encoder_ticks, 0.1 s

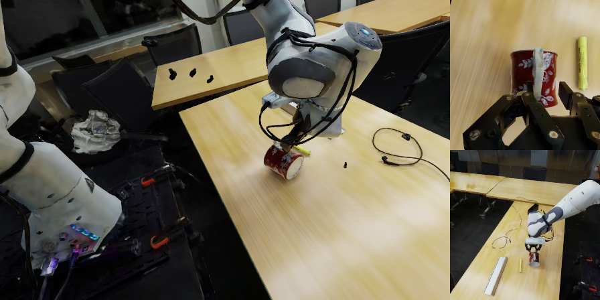R joints -14 38 4 -110 25 135 44, 578 -38 118, -9 38 -92, 97 25 1, 41. Camera 272 -415 558, 20 72 -67, 90 -40 -17
1884,2484,2098,798,2328,3586,2545,41

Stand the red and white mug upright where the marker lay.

2025,2414,2018,677,2222,3738,2693,40
